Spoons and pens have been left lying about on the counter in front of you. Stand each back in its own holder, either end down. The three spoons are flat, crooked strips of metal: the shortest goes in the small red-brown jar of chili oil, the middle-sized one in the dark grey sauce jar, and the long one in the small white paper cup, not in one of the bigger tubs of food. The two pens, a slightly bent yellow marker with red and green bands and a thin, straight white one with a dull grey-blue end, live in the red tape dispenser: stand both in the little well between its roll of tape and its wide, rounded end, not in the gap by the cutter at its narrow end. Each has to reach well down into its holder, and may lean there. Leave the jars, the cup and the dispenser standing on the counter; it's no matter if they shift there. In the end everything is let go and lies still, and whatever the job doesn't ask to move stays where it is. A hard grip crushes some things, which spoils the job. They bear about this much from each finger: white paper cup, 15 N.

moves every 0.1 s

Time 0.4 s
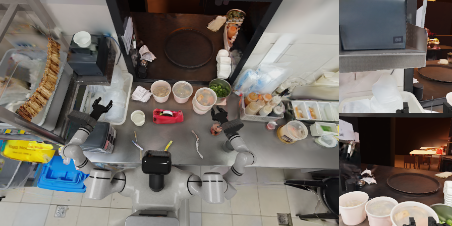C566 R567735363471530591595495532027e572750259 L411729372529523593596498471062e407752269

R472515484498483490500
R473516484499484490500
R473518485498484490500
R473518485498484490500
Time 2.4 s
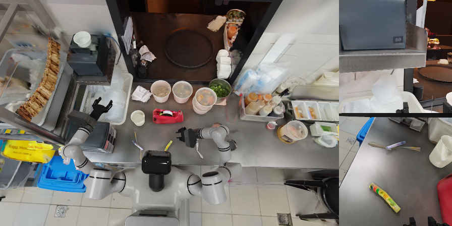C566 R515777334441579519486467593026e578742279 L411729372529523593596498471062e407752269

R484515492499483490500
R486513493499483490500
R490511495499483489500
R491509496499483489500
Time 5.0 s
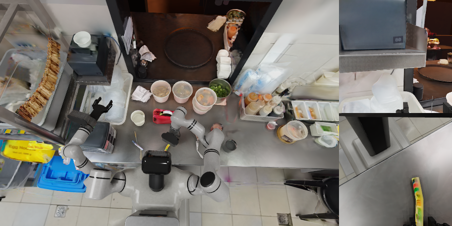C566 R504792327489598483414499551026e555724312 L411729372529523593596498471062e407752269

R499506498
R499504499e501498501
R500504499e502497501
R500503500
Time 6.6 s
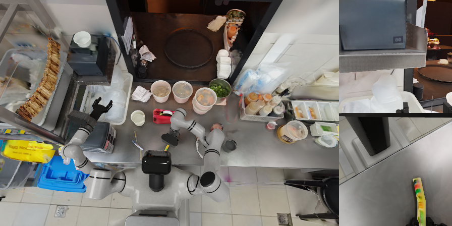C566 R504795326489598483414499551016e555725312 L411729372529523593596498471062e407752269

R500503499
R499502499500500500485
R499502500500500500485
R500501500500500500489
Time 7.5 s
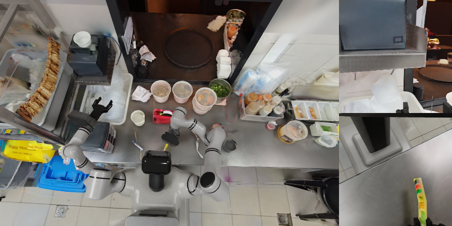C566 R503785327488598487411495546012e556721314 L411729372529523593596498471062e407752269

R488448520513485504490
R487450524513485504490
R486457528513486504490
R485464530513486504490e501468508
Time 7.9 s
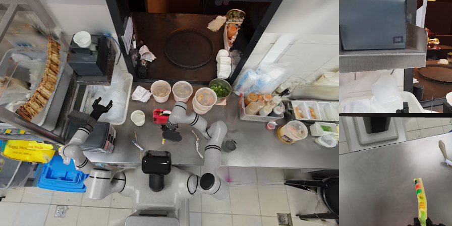C566 R496764338482598503404482520012e554708319 L411729372529523593596498471062e407752269

R485472529513487504490e503474505
R486476528513487504490
R486481527513486504490
R485482528513487505490
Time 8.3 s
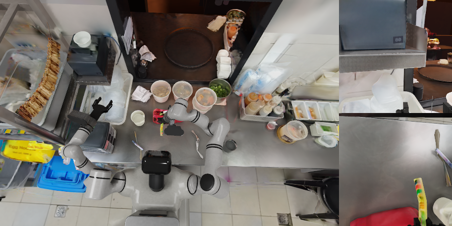C566 R490755349475595517403475496012e555701320 L411729372529523593596498471062e407752269

R486484528513487505490
R486486528513487504490
R487488526512487504490
R487489525512486505490
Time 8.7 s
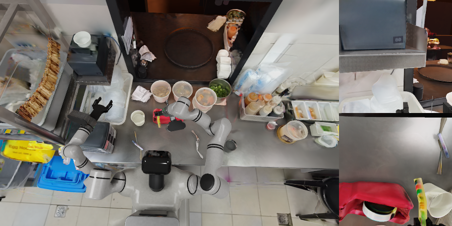C566 R484750359464589527409473470012e557701320 L411729372529523593596498471062e407752269

R488491525512487505490
R489493525512488505490
R489495522512488505490
R490497519511488504490
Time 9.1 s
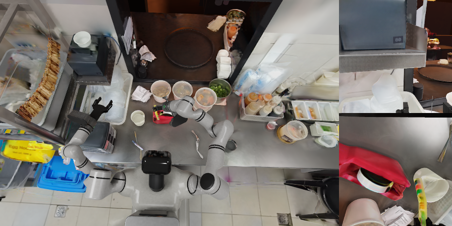C566 R480747368454582534417474450012e560704319 L411729372529523593596498471062e407752269

R491498515510488504490
R491497512510488505490
R492499508511488505490
R493499506511487505490
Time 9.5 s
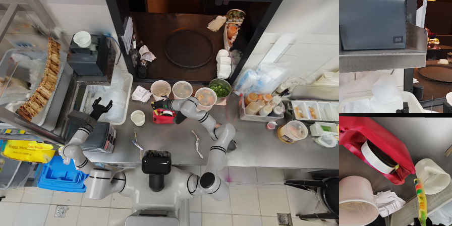C566 R476746374442572537432481429012e564710316 L411729372529523593596498471062e407752269

R495500503511486505490
R496500501511487505490
R497501498511487505490
R496500496511487505490
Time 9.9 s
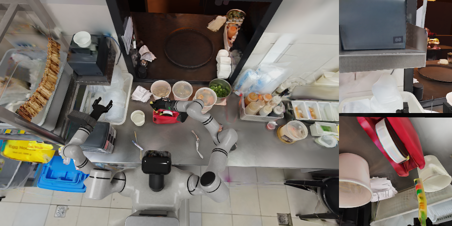C566 R474746374430562536450493414012e568717312 L411729372529523593596498471062e407752269

R498502496509489505490
R499502496507491504490
R500503498505493504490
R499503499504494503490
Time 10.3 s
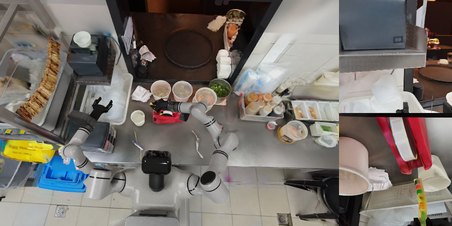C566 R474746373423555533461500408012e570721309 L411729372529523593596498471062e407752269

R499505499503496502490
R499505498503497502490
R500503499
hold
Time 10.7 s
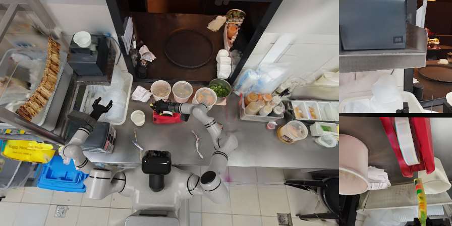C566 R474749372421552531465503406012e570724307 L411729372529523593596498471062e407752269

hold
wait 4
R500509500
R501517501
R502524500
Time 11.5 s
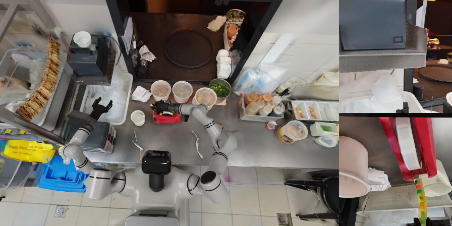C566 R474752373420552531465503406012e569726306 L411729372529523593596498471062e407752269

R502522500
R501519499
R501511499
R500510499
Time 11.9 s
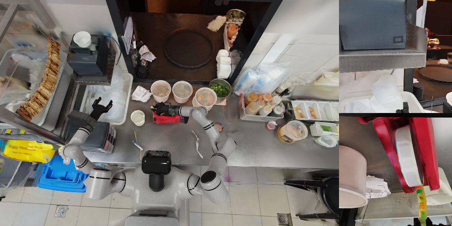C566 R474758373420552531465503406012e569729304 L411729372529523593596498471062e407752269

R501510500
R501511499
R501509500
R500509499
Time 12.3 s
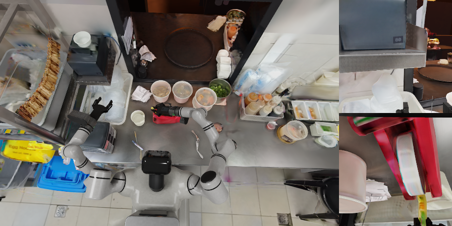C566 R474761373420552531465503406012e568731303 L411729372529523593596498471062e407752269

R500509499
R500509499
R501506500
R501503500
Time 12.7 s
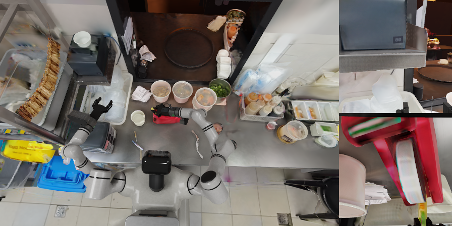C566 R474764373420552531465503406012e568732302 L411729372529523593596498471062e407752269

R501502500
hold
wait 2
R500501499499500500515
R500500499499500500515
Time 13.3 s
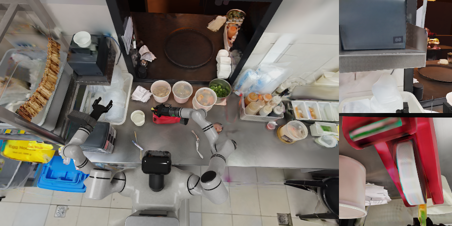C566 R475764373421552531465503406013e568732302 L411729372529523593596498471062e407752269

R500500499500500500512
hold
hold
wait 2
R507494497
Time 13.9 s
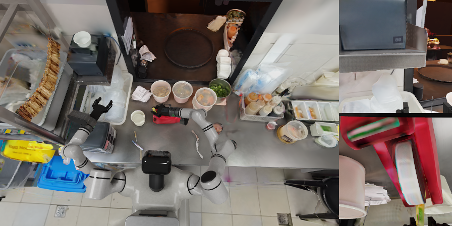C566 R475764372420552531465503406025e569731302 L411729372529523593596498471062e407752269

R515488494
R525487491496504498500
R529489488493507495500
R532494486493508493500
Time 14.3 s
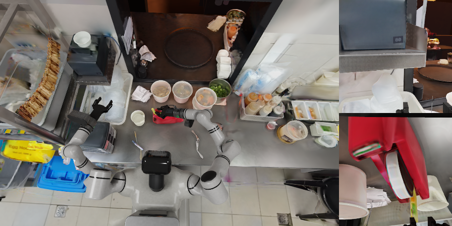C566 R483759367424557532459497409025e576729300 L411729372529523593596498471062e407752269

R533498486493508493500
R534503485493509493500
R533504485492509494500
R532507484492509494500
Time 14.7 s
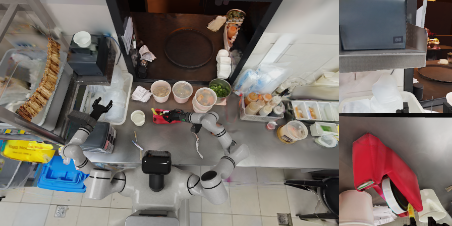C566 R494760361433566533449491414025e583725296 L411729372529523593596498471062e407752269

R531507484492509494500
R531509484492508493500
R531510485492509493500
R530511484492509494500
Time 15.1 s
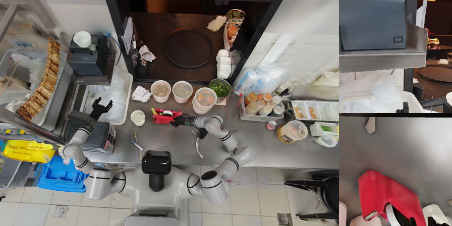C566 R508764353444577532436485424025e589721293 L411729372529523593596498471062e407752269

R530512484492509494500
R530512484492509494500
R529512483492508494500
R528514483491509494500
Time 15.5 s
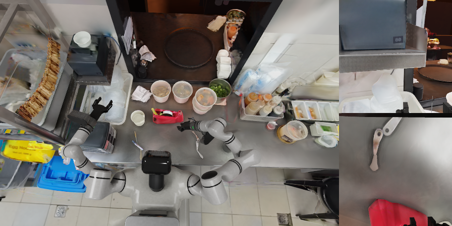C566 R519769346455584528426482435025e593719289 L411729372529523593596498471062e407752269

R527514483491509494500
R527515483491508494500
R528516483491509494500
R527516482491509494500
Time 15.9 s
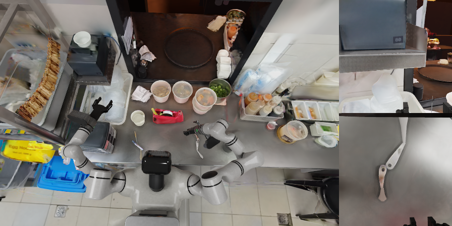C566 R530775339465591522417481448025e595717287 L411729372529523593596498471062e407752269

R527516483492508493500
R524515485492508493500
R522514486491509494500e499502501
R518511489491509494500e496502505
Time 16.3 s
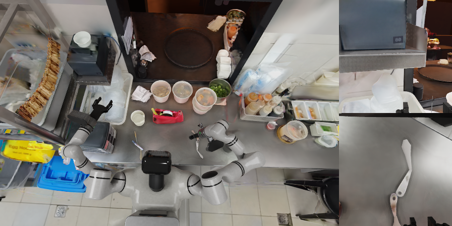C566 R540781332476596514409483462025e596716286 L411729372529523593596498471062e407752269

R513510491492509495500
R510508493492508495500
R510507494491508494500
R507505496491508494500
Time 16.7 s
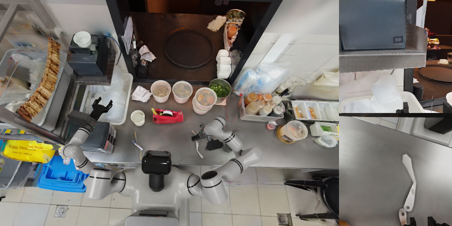C566 R544785330484599505404486474025e594716290 L411729372529523593596498471062e407752269

R505504496491508494500
R503504496492508495500
R503504496492508495500
R503504496491508494500
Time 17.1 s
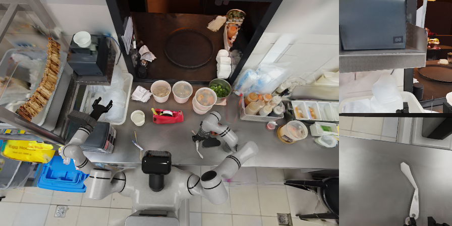C566 R547787328492600495401492488025e590715296 L411729372529523593596498471062e407752269

R502503496491508494500
R501503497491508495500
R502504497491508495500
R500502498495505497500
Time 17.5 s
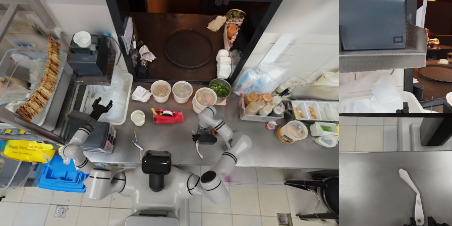C566 R549788327499598482400500501025e584714303 L411729372529523593596498471062e407752269

R498500499
hold
hold
R499502498
R499505496
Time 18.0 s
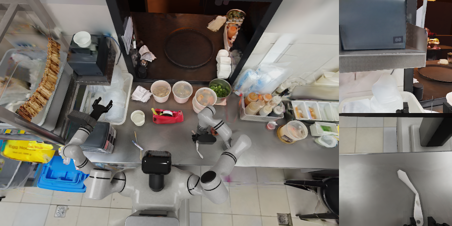C566 R548789326500598481400500502025e583715303 L411729372529523593596498471062e407752269

R499505497
R500505497
R500505497
R500504497
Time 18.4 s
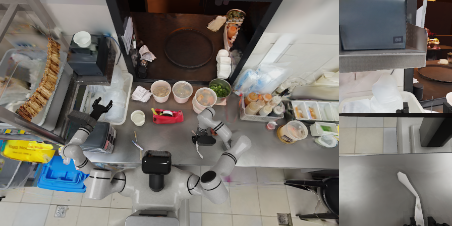C566 R548791325500598481400500502025e583716302 L411729372529523593596498471062e407752269

R500505498
R500506498500499500500
R500507498
R499507498
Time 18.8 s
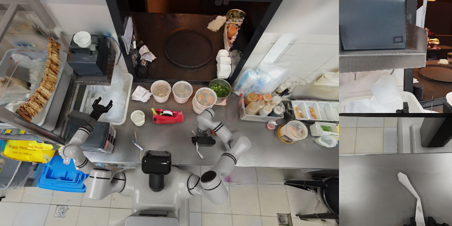C566 R548793324500598481400500502025e583717302 L411729372529523593596498471062e407752269

R500506498
R500505499
R500504500
R500504500
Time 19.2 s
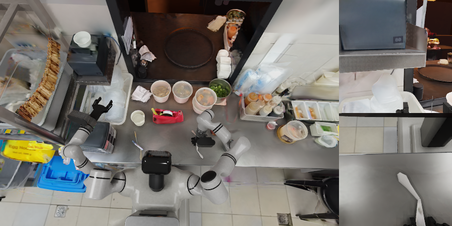C566 R548794324500598481400500502025e583718301 L411729372529523593596498471062e407752269

R500504499
R500500500
hold
R500499500
hold
R500500500500500500492
R500501500500500500492
R500501500500500500495
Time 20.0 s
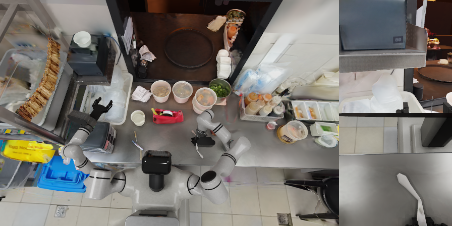C566 R548794324500598481400500501018e583718301 L411729372529523593596498471062e407752269

R500502500
R500502500500500500483
R500502500500500500483
R500501500500500500487
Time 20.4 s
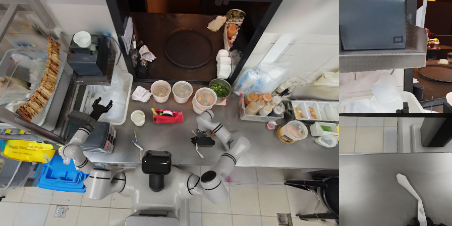C566 R548795324500598481400500501014e584718301 L411729372529523593596498471062e407752269

R501501500500500500487
R504487501502500501487
R508474503503501502490
R520461507508502503490
R529455510512503505490
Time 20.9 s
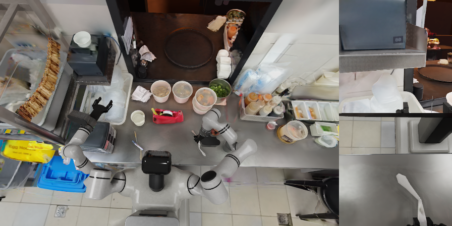C566 R552783326495599489400495502014e590713297 L411729372529523593596498471062e407752269

R537458510514504506490
R537463509515504507490
R537468507515505507490
R537470506515505507490
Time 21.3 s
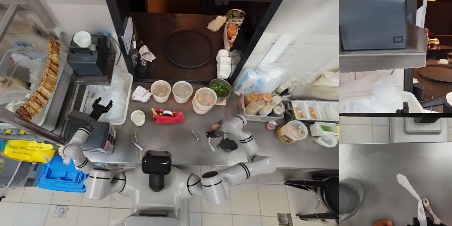C566 R565768331484598512401483504014e603706279 L411729372529523593596498471062e407752269

R535476504514504507490
R532480502512504506490
R531483502512505507490
R530484502512504507490
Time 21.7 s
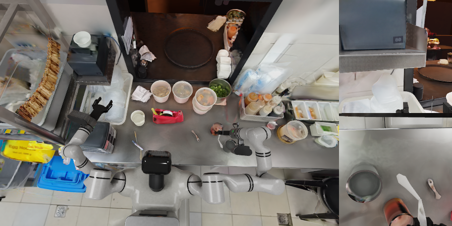C566 R578759333476592532404474503014e606707260 L411729372529523593596498471062e407752269

R530486500513505508490
R528486500515505509490
R526490497515505509490
R523492496515505509490
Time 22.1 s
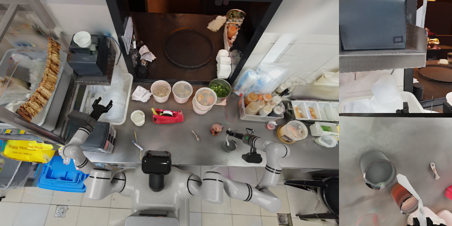C566 R590753333469579552407463501014e603713246 L411729372529523593596498471062e407752269

R520493494515505509490
R517494493515504509490
R513496493513504508490
R511497494512504508490
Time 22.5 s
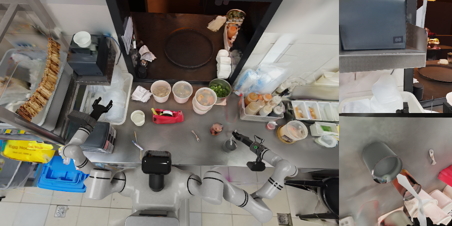C566 R597751330464563569412453497014e597722238 L411729372529523593596498471062e407752269

R509498495510503507490
R507499495509502506490
R506499496508501504490
R505500496506502504490
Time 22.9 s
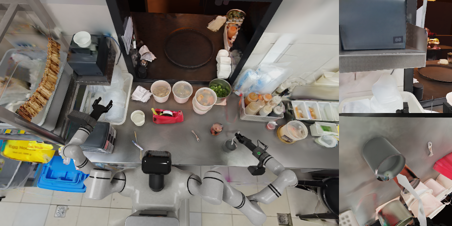C566 R600750329462552577415448493014e593727235 L411729372529523593596498471062e407752269

R505501497505502503490
R505502497505501503490
R504503497505501503490
R502504498504501502490
